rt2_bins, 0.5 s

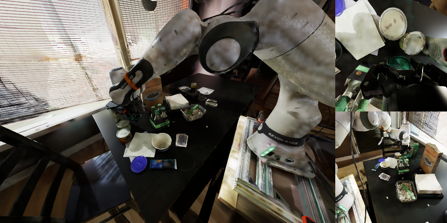R 726 234 90, 6 -3 -100, 99 9 6, 82. Camera 193 497 541, 50 -63 -59, -80 -60 -4

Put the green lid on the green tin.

0 135 141 145 125 125 202 82
